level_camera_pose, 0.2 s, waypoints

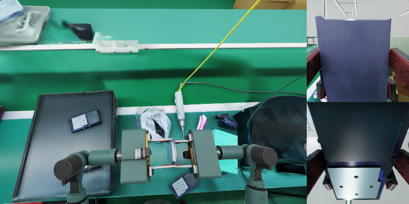R 81 511 54, -98 -17 -5, 5 -1 -100, 65. L 67 475 53, 98 -17 5, 5 -1 -100, 65. Camera 759, 3 91 42, 100 -4 0
R520628263402483495505499400065 L517619263598483505505499400065

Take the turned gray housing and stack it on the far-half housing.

R520628263402483495505499400024 L517619263598483505505499400024
